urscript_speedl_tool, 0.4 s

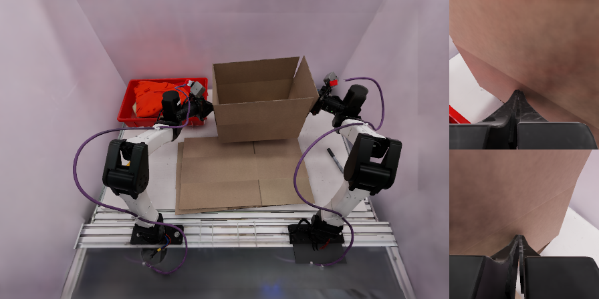R 302 636 610, -80 6 60, 60 -1 80, 0. L -62 650 598, 82 11 56, 57 -7 -82, 0. Camera 855, -2 86 51, 100 2 0

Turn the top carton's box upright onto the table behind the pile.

speedl(in_tool([-0.008, 0.138, 0.038, 0.00, 0.00, 0.01]), a=5) # right
rq_move(255) # right
speedl(in_tool([-0.006, -0.089, 0.112, 0.00, -0.01, 0.01]), a=5) # left
rq_move(255) # left
